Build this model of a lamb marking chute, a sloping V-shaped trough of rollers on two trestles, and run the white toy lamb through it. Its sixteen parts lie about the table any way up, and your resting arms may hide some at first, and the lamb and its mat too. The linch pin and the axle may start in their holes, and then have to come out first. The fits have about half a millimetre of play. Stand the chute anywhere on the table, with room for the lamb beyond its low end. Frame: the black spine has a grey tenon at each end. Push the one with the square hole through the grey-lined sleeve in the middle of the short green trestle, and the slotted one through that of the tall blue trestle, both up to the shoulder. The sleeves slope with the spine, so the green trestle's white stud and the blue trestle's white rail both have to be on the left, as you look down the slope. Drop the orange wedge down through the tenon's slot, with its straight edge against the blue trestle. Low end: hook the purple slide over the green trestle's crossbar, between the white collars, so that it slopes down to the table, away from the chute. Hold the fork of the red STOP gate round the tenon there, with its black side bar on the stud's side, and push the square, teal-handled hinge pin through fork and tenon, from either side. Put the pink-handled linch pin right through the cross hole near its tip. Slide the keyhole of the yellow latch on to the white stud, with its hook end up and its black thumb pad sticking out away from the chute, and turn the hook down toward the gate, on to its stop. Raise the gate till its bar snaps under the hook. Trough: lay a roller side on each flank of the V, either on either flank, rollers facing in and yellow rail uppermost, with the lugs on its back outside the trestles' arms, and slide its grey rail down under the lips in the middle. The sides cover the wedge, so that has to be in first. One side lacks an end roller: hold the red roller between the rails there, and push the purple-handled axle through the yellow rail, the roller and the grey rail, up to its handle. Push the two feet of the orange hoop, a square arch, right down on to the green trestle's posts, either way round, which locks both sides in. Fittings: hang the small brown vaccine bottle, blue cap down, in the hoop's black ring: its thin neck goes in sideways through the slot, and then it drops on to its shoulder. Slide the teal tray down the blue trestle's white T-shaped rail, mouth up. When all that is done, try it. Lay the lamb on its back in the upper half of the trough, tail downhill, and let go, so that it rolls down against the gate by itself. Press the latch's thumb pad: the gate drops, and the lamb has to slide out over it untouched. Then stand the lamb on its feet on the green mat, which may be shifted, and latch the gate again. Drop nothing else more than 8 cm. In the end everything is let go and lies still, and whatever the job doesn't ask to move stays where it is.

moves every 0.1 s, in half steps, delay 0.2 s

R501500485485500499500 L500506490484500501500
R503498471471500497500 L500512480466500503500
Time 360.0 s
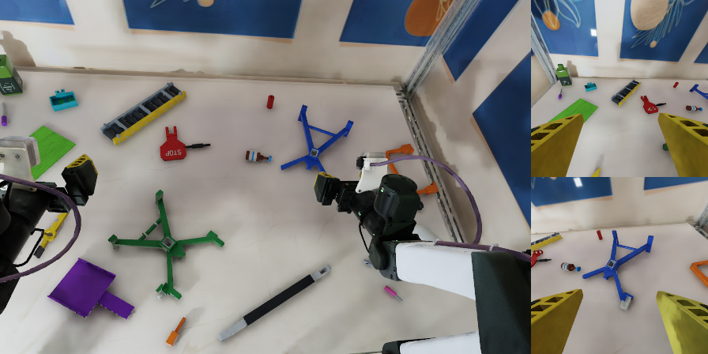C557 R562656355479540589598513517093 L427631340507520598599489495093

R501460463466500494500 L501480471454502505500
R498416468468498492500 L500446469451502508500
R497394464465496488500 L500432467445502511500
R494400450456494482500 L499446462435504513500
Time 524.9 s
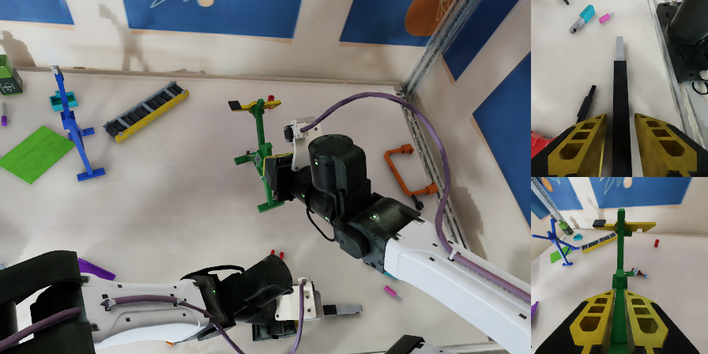C557 R520629342456549575590518540010 L538673285571570505507500400033

hold
hold
L498498500500500502475
L500498500500500500475
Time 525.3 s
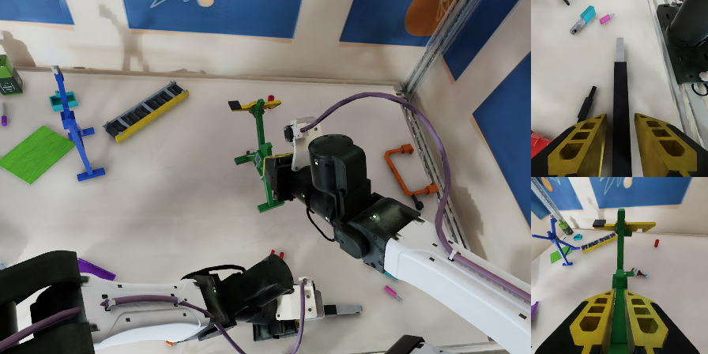C557 R520629342456549575590518540010 L538673285571571505507500400033

L500496500500500500489
L500496500500500500491
L500496500500500500491
L500496500500500500491
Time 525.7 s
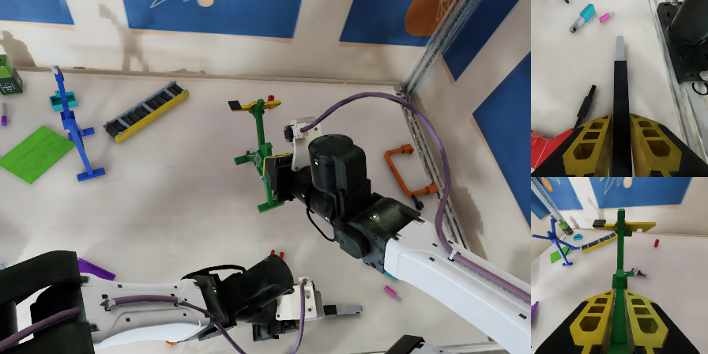C557 R520629342456549575590518540010 L538673285570571505508500400018

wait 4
L485488499499502504490
L471480497496502511490
L451460501496502513490
L438442506500504510490
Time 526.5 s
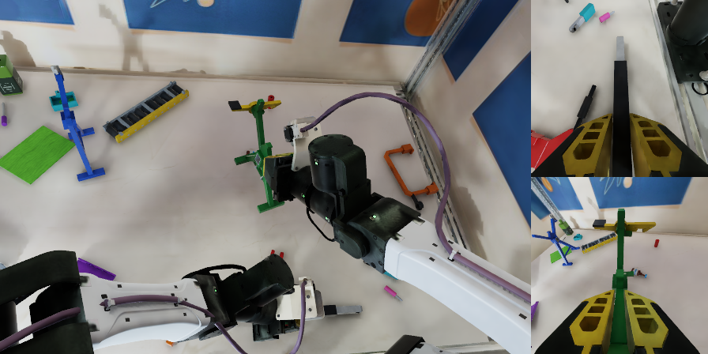C557 R520629342456549575590518540010 L537673285569573504508499400018

L443438511503504504490
L445442511504506501490
L443458503502508502490
L426470498499512506490
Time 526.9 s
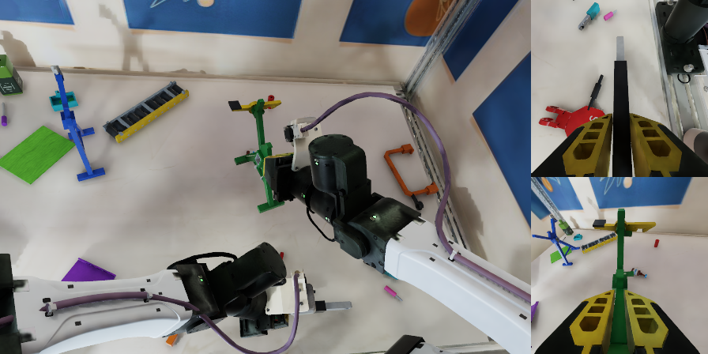C557 R520629342456549575590518540010 L529663287566575506509500400018

L415468502497514507490
L413464503497514507490
L416464506497516505490
L418468506495516505490
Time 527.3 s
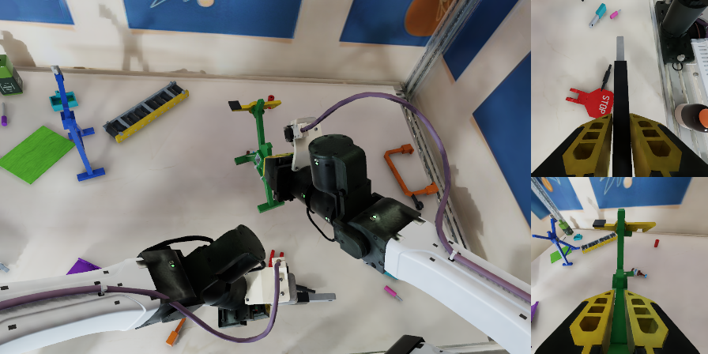C557 R520629342456549575590518540010 L518657289562578506508501400018

L414472510494516503490
L439480502494516501490
L445474502496516499490
L444468507495516497490
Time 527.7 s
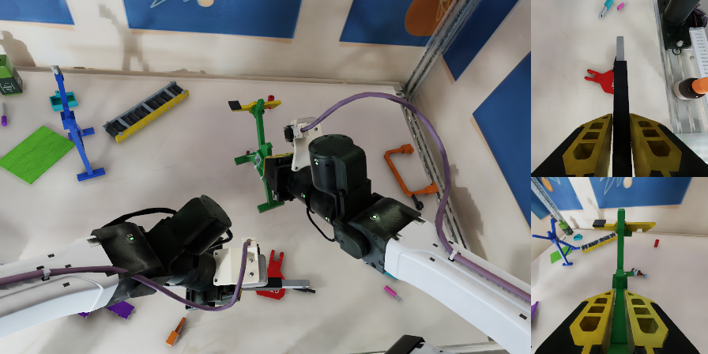C557 R520629342456549575590518540010 L505653294559581504507500400018

L434458519497516496490
L454456517500512492490
L461454518502512491490
L457458521500512492490
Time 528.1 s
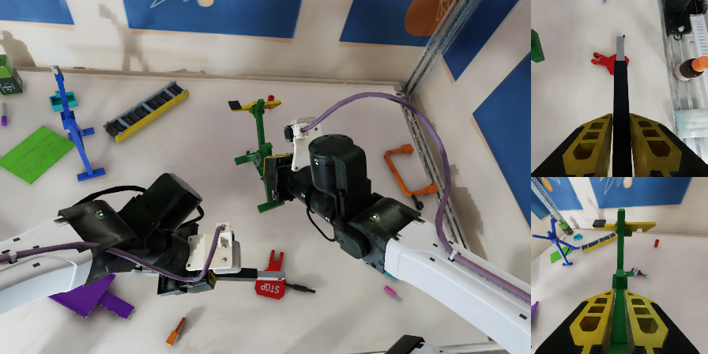C557 R520629342456549575590518540010 L495650299556583503506499400018

L448454535500508492490
L459460528500508492490
L470468516500510492490
L475474509498510492490
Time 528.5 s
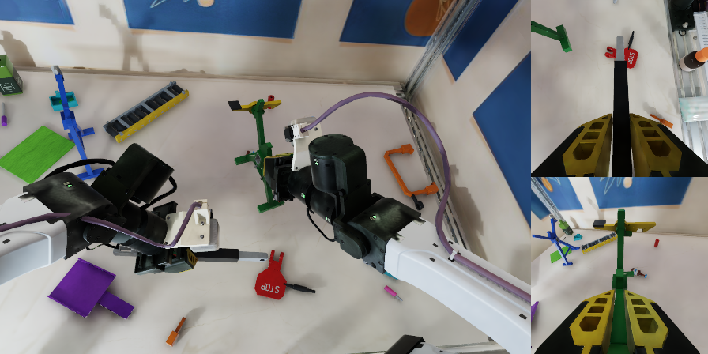C557 R520629342456549575590518540010 L486645306556583505508501400018

L461474512497512494490
L443472519495514497490
R500502500500510500491 L436472527493514497490
R502504498500518502491 L434480527491514498490
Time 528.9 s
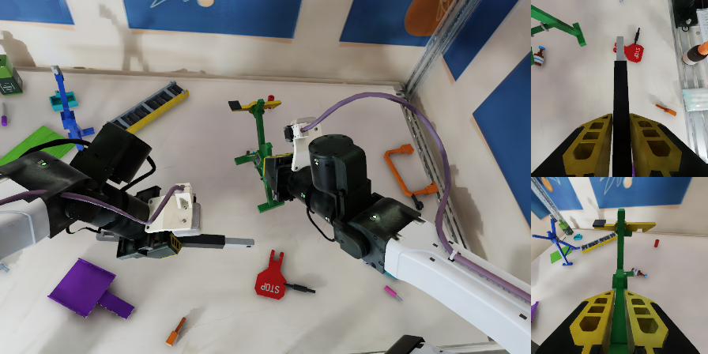C557 R520629342456549575590518540010 L479641310555583506506502400018

R504506497503526504491 L436484527491512496490
R506506501501524504491 L459488510491512494490
R511502506503528506491 L464490515493510493490
R512496508505532507491 L462492526492508491490
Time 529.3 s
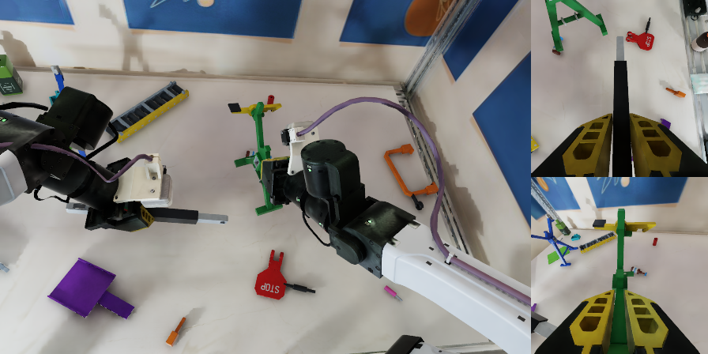C557 R519631340461550577592517535010 L467637319553585507507504400018

R509500506505536507491 L453494542494504491490
R507500507505530505491 L460496536494502491490
R491512494503530504491 L478506525496504491490
R470526479502528502491 L492514520496506489490
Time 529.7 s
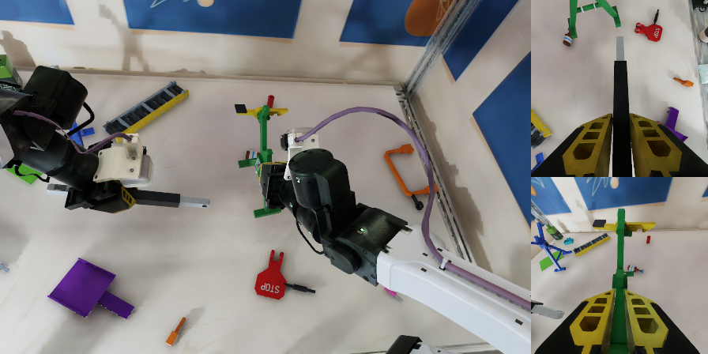C557 R520630340469548582595518525010 L459636326552585508508504400018

R450542465500526500491 L495520525495504487490
R470536479500524500491 L498514521497502486490
R479530488500528502491 L508514519497502486490
R482524491502528502491 L518512517501502485490
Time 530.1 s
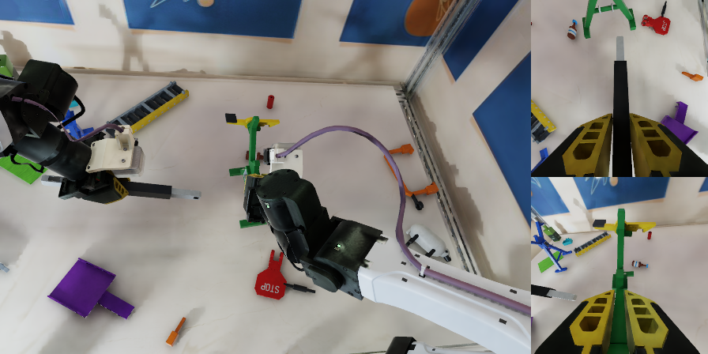C557 R511635332473549583596518521010 L456640330551586506508502400018

R477528488502526500491 L520518517499502486490
R473524487502522500491 L520520517499502486490
R486506501504520501491 L518516509497500486490
R496504509506520501491 L523520504493502487490
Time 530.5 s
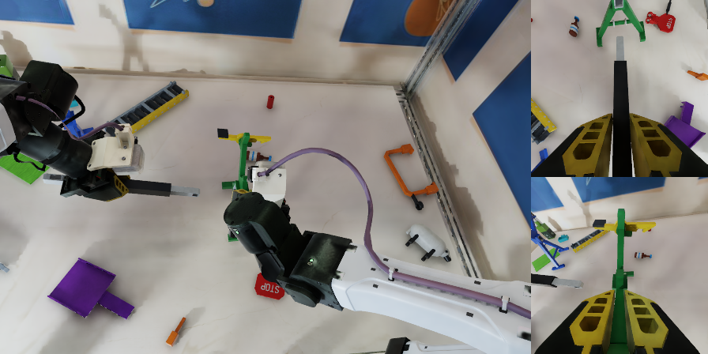C557 R507641329478550583597518514010 L456641332552585508508504400018

R500506510506516499491 L528522499491502487490
R498512509504514497491 L533526494489502488490
R493514505504512497491 L533526494491502487490
R493514505504510497491 L531526492491502487490
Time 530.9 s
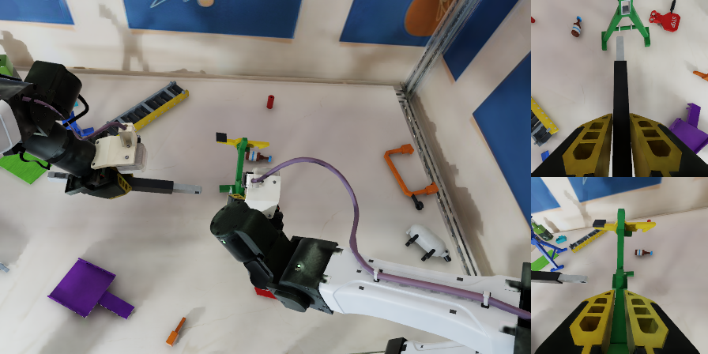C557 R507642328481550584598519511010 L458642333552585508508505400018

R493514505506510497491 L529528490489502488490
R493512507506510497491 L529528490489502488490
R496510509506510499491 L527526491489502488490
R498508509506510499491 L522522490489502488490
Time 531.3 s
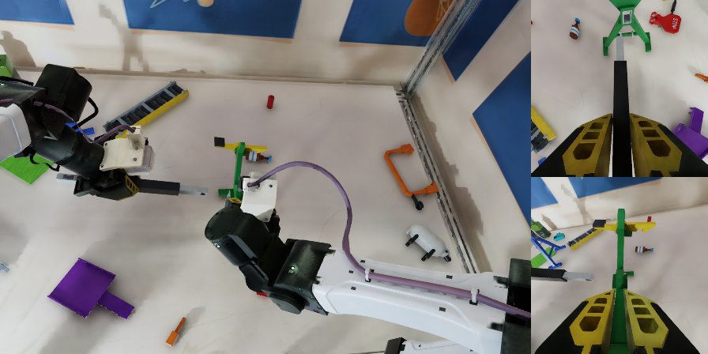C557 R506644327482551584598518510010 L460644334552585508507505400018

R498504509506510499491 L519518490490502490490
R500504508506510497491 L516516489490502490490
R500506508506510497491 L516516489490502490490
R500506510506510497491 L516516489490502490490
